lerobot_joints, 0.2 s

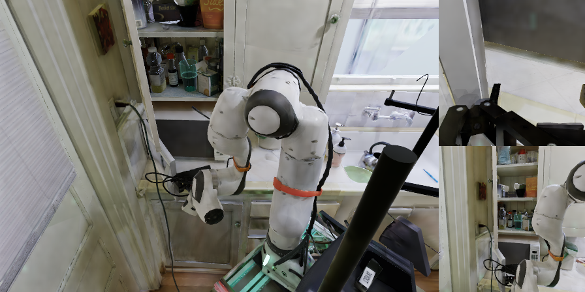R joints 26 2 2 -162 -129 118 -12, 466 76 132, 90 -30 -33, -32 -95 -2, 87. Camera -235 494 940, 60 -51 -62, -65 -76 0
{"j1.pos": 25.8, "j2.pos": 2.4, "j3.pos": 2.0, "j4.pos": -161.9, "j5.pos": -128.7, "j6.pos": 118.0, "j7.pos": -12.0, "grip.pos": 99}

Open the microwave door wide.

{"j1.pos": 29.9, "j2.pos": 8.1, "j3.pos": 6.0, "j4.pos": -154.7, "j5.pos": -119.5, "j6.pos": 115.0, "j7.pos": -16.5, "grip.pos": 99}
